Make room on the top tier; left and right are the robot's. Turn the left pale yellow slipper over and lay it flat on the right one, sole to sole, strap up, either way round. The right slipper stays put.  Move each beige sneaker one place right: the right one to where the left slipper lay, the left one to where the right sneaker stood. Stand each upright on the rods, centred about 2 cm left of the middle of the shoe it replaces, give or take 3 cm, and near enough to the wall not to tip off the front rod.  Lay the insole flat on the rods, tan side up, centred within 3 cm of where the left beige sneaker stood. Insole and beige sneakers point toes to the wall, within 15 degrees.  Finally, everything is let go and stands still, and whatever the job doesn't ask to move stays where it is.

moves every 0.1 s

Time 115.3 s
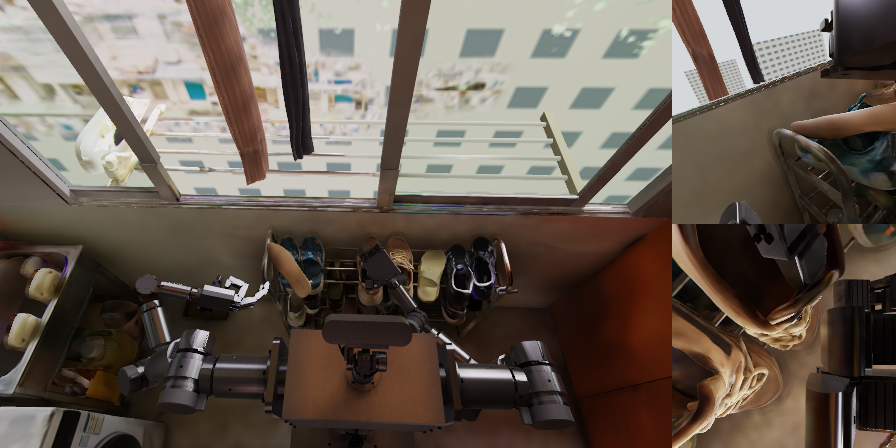C557 R532807409494586550510550414010e607792297 L410792382502538592600497499129e370777305

R500502500500500500540
R500500500500500500540
R500500500500500500530
R500500500500500500515
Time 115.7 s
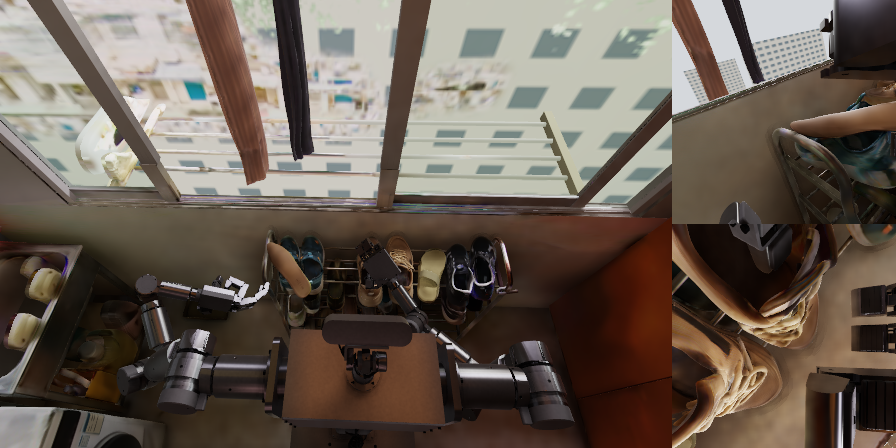C557 R532807409494586550509551414064e607792297 L410792382502538592600498499129e370776305

hold
hold
hold
hold
R501495497500500500507 L504496498502503507460
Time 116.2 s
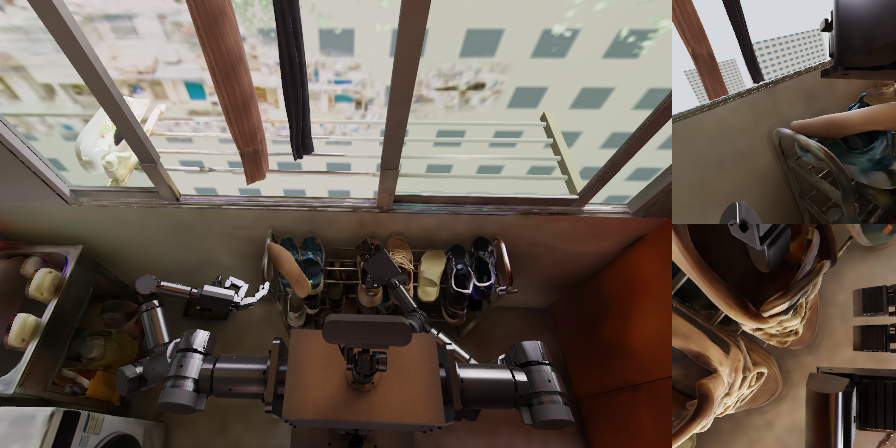C557 R532807409494586551510551414068e607792297 L411792381502538592600499498105e368775305

R501490494500500500507 L509492495503507515460
R501489493 L510491495504508517491e478479504
R502488492 L509491495504508517487e476475504
R502488492 L510492494503508517500
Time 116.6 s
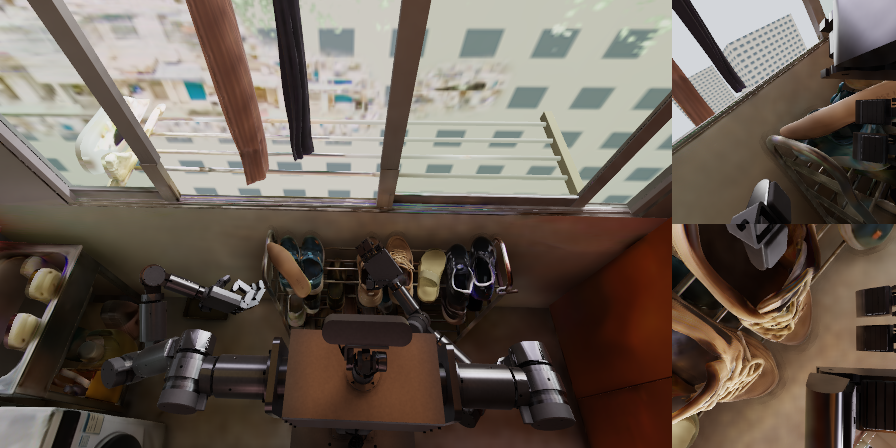C557 R532802405495586551510551415072e605793292 L415789379504533594596524487070e361768307

R502488493 L510491495504508517500
R503488493 L510490495505508517500
R504488493 L510490495505508518500e484469518
R504488494 L510490495504508517500e486466521
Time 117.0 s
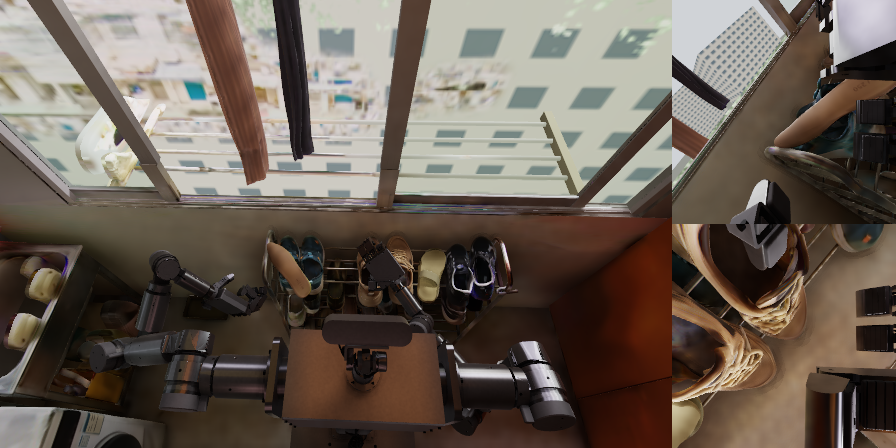C557 R534796403494586551510551415072e602793287 L419785376507529596585549479071e357758315

R504488494 L509490495504508517500
R504488493 L510490496504509517500
R505488493 L510489496504509517500
R505488494 L511488497505508517500e515484534
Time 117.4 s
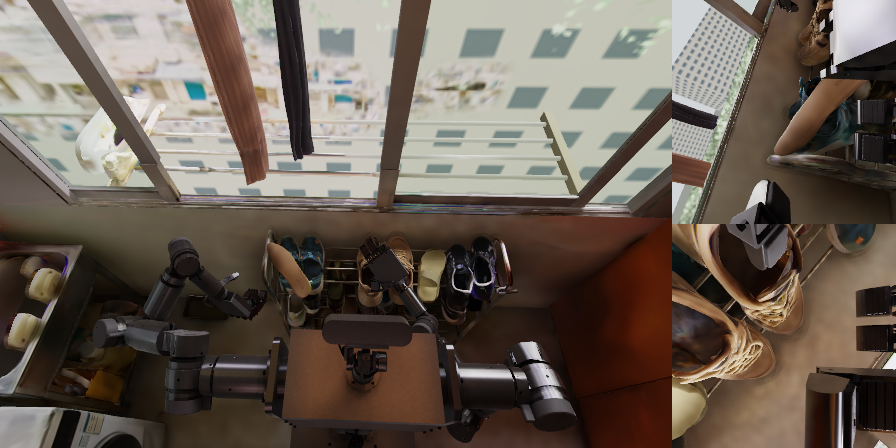C557 R536791400494586551510551415072e599792282 L423781373512525596566570473071e361751328

R505488494 L511489496505508517500e518483534
R506488494 L510492494504509517500
R507488494 L512489496504509517500
R507488494 L512490496504508517500
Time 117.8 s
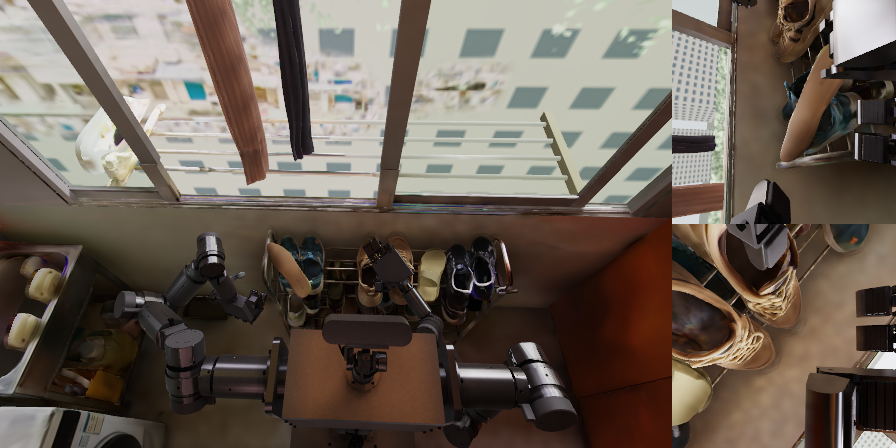C557 R538786397494586551510551415072e596791278 L427777371517523596542586472072e373745343

R507488494 L512491494504509517500e520466529
R507488494 L510489496505509517500e520460527
R507488494 L511489496504509517500
R505493497 L506494498502505509500
